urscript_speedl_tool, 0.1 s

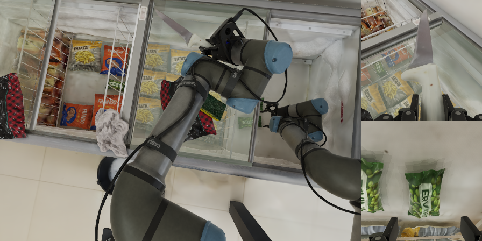R 386 1233 125, -56 82 -12, 9 -9 -99, 79. L 42 741 339, -54 71 46, 66 1 75, 32. Camera 1343, -6 99 10, 100 6 0

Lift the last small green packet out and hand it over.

speedl(in_tool([0.000, 0.000, 0.000, 0.00, 0.00, 0.00]), a=5) # right
rq_move(27) # right
speedl(in_tool([-0.190, 0.178, -0.021, 0.04, 0.21, -0.08]), a=5) # left
rq_move(255) # left
